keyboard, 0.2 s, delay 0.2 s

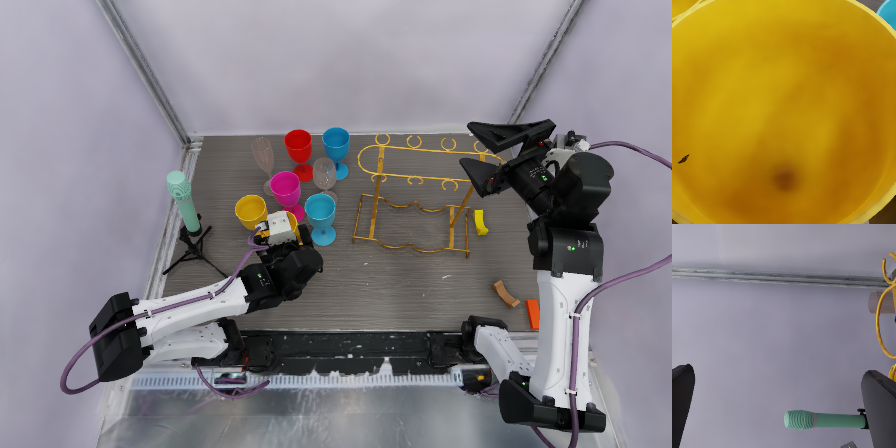R 233 495 436, -39 6 92, 12 99 -1, 86. L -146 793 404, -17 30 94, 97 -9 21, 76. Camera 973, -3 87 49, 100 3 0

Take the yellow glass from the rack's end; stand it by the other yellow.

L> a1 f12 w5 x15
